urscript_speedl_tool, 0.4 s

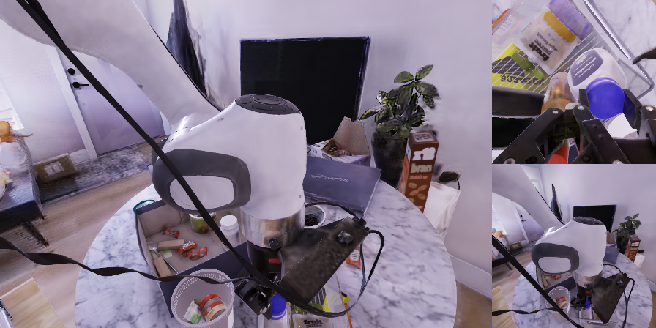R 13 420 290, -1 100 1, -74 0 -67, 40. Camera 568, -4 46 89, 100 9 0

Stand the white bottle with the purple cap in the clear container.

speedl(in_tool([0.000, -0.001, 0.000, 0.00, 0.00, 0.00]), a=5)
rq_move(255)
